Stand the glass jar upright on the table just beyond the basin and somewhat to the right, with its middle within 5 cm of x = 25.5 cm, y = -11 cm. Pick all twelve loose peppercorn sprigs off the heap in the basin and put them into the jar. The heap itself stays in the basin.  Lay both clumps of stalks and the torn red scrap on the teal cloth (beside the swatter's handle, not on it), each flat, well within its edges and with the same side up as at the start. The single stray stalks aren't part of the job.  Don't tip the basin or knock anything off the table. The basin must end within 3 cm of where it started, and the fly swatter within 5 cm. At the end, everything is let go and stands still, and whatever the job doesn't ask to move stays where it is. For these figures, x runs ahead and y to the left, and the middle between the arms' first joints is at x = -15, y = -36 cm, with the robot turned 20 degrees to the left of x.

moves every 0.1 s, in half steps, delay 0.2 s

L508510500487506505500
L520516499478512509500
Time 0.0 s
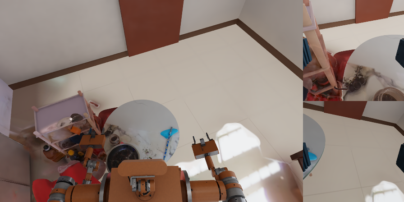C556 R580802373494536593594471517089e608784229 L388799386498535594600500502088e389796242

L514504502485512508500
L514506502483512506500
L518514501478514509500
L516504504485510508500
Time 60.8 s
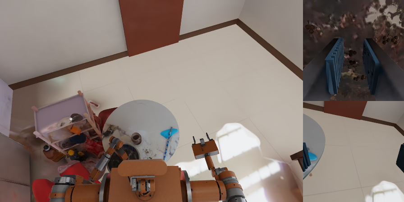C556 R580802373494536593594471517089e608784229 L429858349508599486573485433019e396798287

L500508497
L501508499
L500506500
L500508500
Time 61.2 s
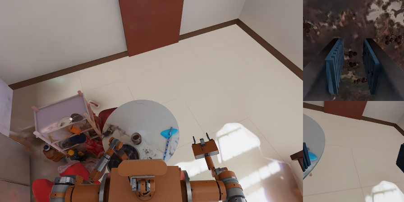C556 R580802373494536593594471517089e608784229 L429860349508599487573485433019e395798286

L501508499
L500500500
L500500500
L500500497
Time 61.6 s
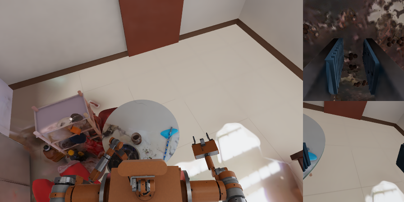C556 R580802373494536593594471517089e608784229 L429861349509599487573485433019e395798286

L499498499
L500496500
hold
L500500500500500500487
L500500500500500500487
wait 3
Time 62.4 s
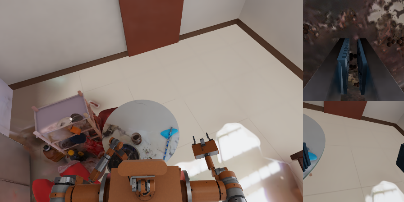C556 R580802373494536593594471517089e608784229 L429861349509599487573485433007e395798286

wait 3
L499490501
L497478503
L516450524503500500500
L534426543506500503500
L548428562507500504500
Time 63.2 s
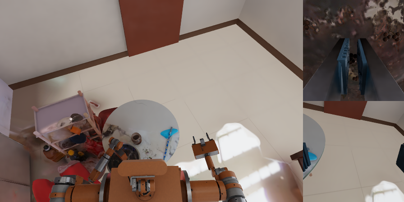C556 R580802373494536593594471517089e608784229 L429858349508599486573485433007e396798287

L559438572507500504500
L560440576509500503500
L560440576509500503500
L559440575509500505500
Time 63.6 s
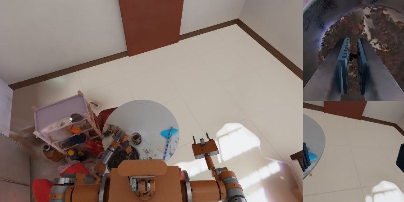C556 R580802373494536593594471517089e608784229 L439843362505599491573490432007e404794300

L559440575509500505500
L560440576507500504500
L560440576507500504500
L534464543506500503500
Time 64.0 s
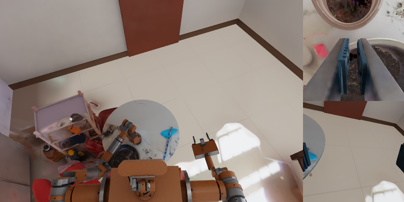C556 R580802373494536593594471517089e608784229 L451831378501600497574497432007e415785315

L509488511
hold
hold
hold
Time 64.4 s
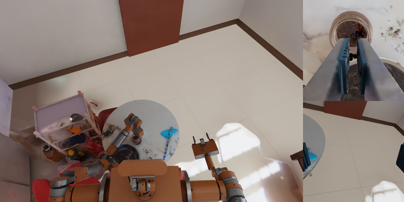C556 R580802373494536593594471517089e608784229 L459824386500600501573500432007e421779323

L503524503e496504496
L503578506e490512488
L499616501e482518481
L494596495e485514483
L494540495e493506493
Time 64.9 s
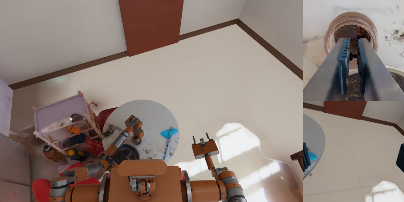C556 R580802373494536593594471517089e608784229 L459835387500600500574500432007e420780321

L497506497
L500500500
hold
hold
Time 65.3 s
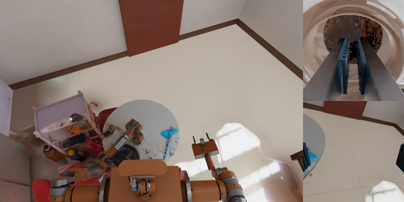C556 R580802373494536593594471517089e608784229 L457845385499600499574500432007e418782319

L500500500500500500513
L500500500500500500513
L500456500500500500506
L500412500
L487426485
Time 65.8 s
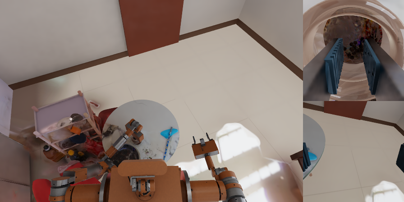C556 R580802373494536593594471517089e608784229 L457843385499600499574500432020e418782319

L472456465
L469466457
L463466454
L481480476
